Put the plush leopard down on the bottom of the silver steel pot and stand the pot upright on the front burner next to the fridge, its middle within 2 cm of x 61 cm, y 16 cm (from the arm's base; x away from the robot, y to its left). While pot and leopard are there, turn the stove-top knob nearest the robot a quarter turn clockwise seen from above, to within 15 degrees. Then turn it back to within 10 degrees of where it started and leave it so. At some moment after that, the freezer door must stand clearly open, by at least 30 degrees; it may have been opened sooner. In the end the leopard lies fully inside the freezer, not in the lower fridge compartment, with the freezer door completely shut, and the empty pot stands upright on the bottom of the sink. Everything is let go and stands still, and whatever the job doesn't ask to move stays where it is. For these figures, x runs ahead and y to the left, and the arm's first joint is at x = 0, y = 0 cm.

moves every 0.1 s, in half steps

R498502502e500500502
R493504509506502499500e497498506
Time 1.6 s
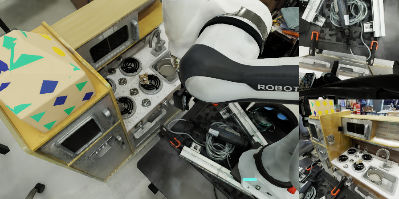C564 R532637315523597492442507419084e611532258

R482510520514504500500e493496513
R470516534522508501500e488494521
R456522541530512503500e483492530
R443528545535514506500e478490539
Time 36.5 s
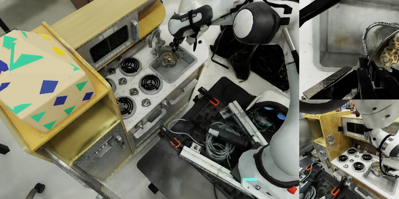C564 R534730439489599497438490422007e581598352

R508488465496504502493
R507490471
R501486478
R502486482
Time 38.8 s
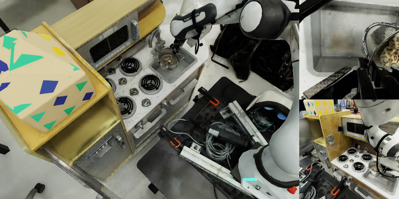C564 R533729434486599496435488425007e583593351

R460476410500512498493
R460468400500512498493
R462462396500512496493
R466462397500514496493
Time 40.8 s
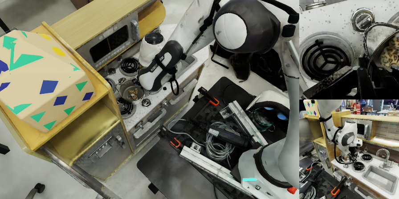C564 R488726376486599499415487449007e554575332

R451486439504516498493
R471486457504512498493
R476490465504512498493
R479494474502512498493
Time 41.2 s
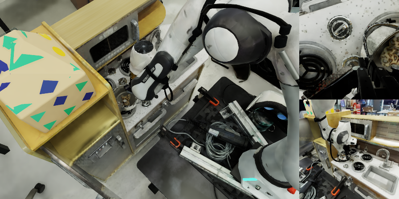C564 R480727367487599500412488454007e548575327

R479496478502512500493
R482498484502510500493
R489506491502508500493
R496514498502506500493
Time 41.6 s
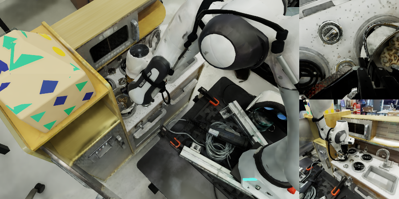C564 R477727364487599500411488456007e545575325

R498520502
R500524504
R498524504
R496522504
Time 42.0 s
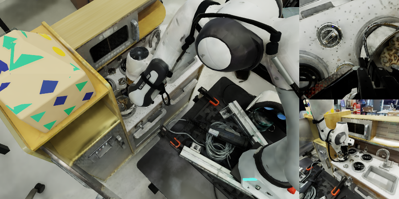C564 R477730364487599500410488457007e544577325

R496520504
R496514504
R499508506
R499504506
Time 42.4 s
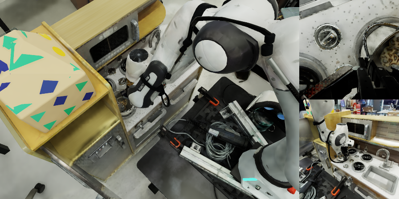C564 R476732363487599500410488457007e544579325

R501500506
R503500506
R503500506504504500519
R502500504502502500519
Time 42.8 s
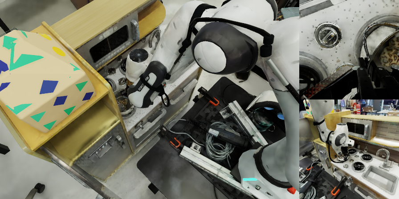C564 R476732364487599501410488458011e543579325

R502500500502502500518
R502500498500500500510
hold
R504500500
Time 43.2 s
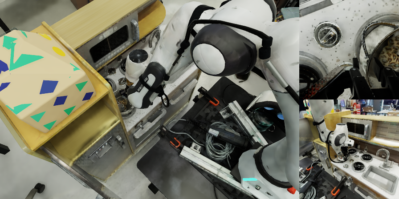C564 R476732364487599502410489458026e542579324

R504500500
hold
hold
hold
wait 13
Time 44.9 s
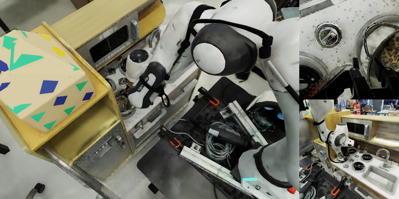C564 R476732364487599501410489458026e543579325

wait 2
R500478500
R500456498
R504440498500506498500
R510430497498510498500
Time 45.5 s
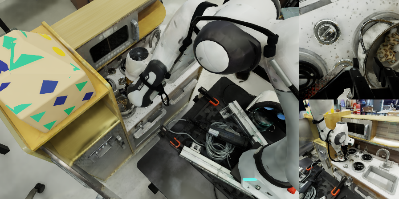C564 R475728365485599502410488458026e544576324

R525444493493526495500
R537460492491540493500
R545478489489550491500
R551490490489554489500
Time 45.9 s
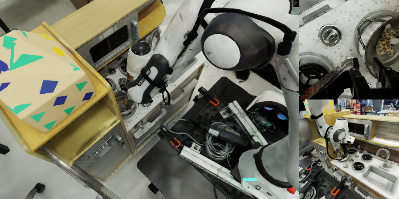C564 R479723364486599501404487473026e546571322

R552494494489556489500
R550494494489556489500
R548494495489556489500
R546492495489556489500
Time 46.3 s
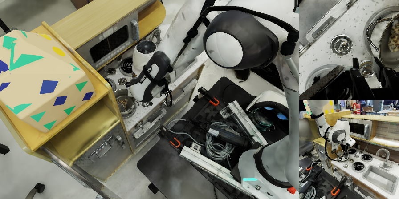C564 R486724364489599498401489499026e547570322

R546492495491558489500
R546492495491558489500
R542502493491556489500
R539510491489554489500
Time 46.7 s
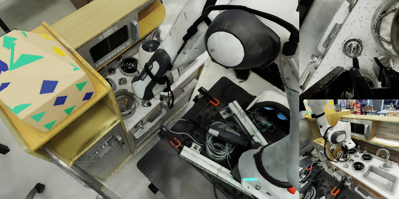C564 R492725364491599496404492526026e547569322

R525532491493542491500
R513548492495530493500
R503552494497520494500
R494558499500514496500
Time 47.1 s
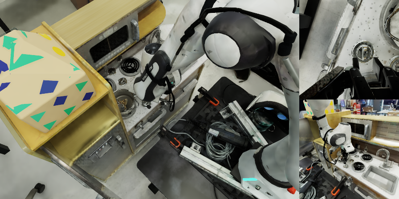C564 R496730362493600493408496538026e546571323

R485554506502510498500
R479550508502508498500
R479544508502508498500
R479538510502508498500
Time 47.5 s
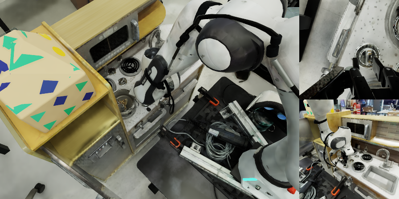C564 R496736362494600493408497539026e545575324

R479532510502506500500
R479530510504506500500
R481528508504506500500
R483528506502506500500
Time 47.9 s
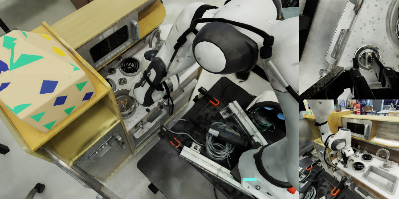C564 R496739362493600493408497539026e544578325

R483524506502506500500
R483522508502506500500
R483516508502506500500
R485514508502506500500
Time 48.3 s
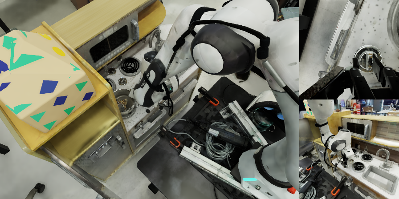C564 R495740362493600493408497539026e543579325

R485512508502506500500
R485512508502506498500
R487510506
R490508503
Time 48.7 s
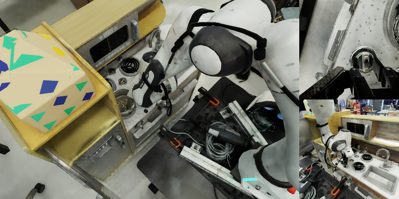C564 R493741362493600494409496541026e542581325

R498506504
R504502504
R506498503
R506498501
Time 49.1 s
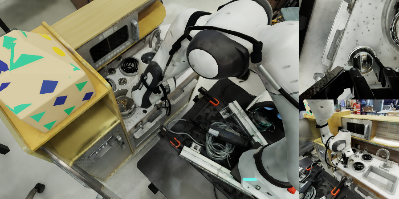C564 R493742363494600495409496542026e541582325

R506498499
R504498498
R502498496
R502498496
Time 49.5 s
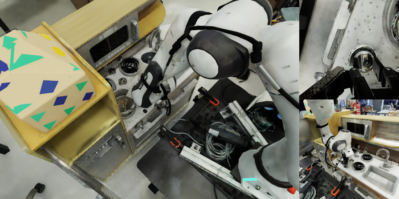C564 R493742363494600494409497542026e541582325

R502498496
R502498498
R502498498
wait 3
R502498498500500500474
R502498498500500500474
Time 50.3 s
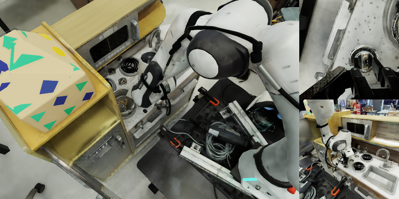C564 R493742363494600494409497542019e541582325

R500498498500500502476
R500498498500500502485
R500498498500500502489
R500498498500500502489
R500498498500500502489
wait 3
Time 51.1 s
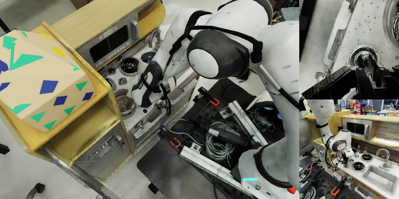C564 R493742363494600494409497542011e541581325

hold
R500498498500510500490
R500500498498522498490
R500500498498538498490
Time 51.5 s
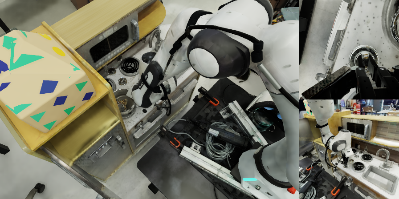C564 R493742363493600494411497546011e541581325

R500500498496552496490
R500500498495568494490
R500500498495580493490
R500500498493594491490
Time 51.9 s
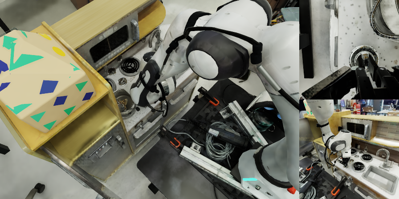C564 R493742363492599494431499573010e540581323

R500500498493604489490
R500500498491610489490
R500500498491612489490
R500500498489608489490
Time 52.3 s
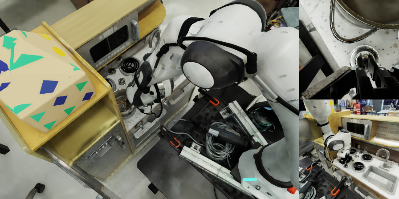C564 R493742363492600496479502598010e537582319

R500500498489602489490
R500500498489588491490
R500500498489576491490
R500500498491562493490
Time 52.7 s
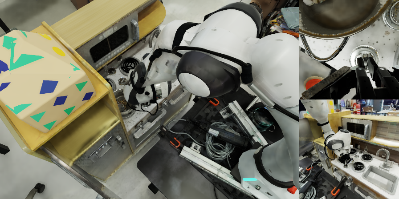C564 R493742363492600496523506597010e534582316

R500500498491552493490
R500500498493536495490
R500500498493522495490
R500500498496512496490
